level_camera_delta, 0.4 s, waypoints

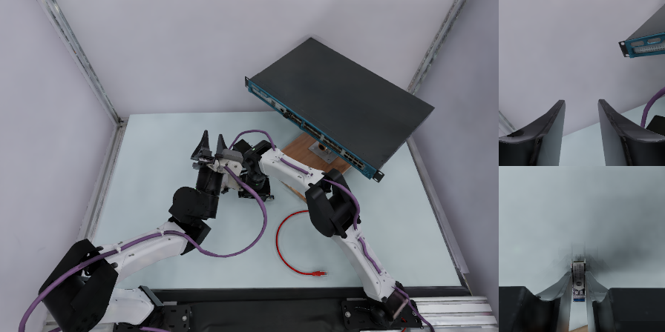R 14 908 492, -15 99 -2, -9 0 100, 12. L -106 577 484, 16 -40 90, 88 47 5, 33. Camera 925, -2 83 56, 100 3 0

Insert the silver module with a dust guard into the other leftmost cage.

R497405506504533512488 L506522492500499510513
